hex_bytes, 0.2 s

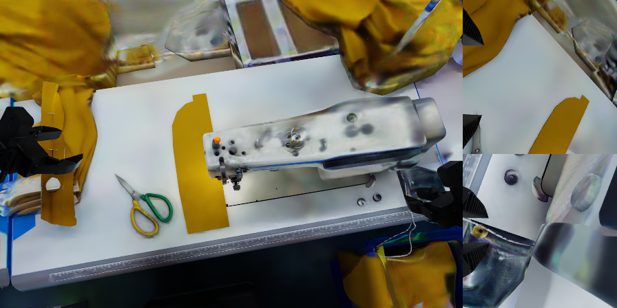R 487 921 158, -20 91 36, 87 0 49, 30. L -390 815 268, 44 79 43, 70 0 -71, 80. Camera 955, 0 96 29, 100 0 0

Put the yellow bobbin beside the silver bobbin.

7FC80A7FB8278057ADAD280080080080080080027A
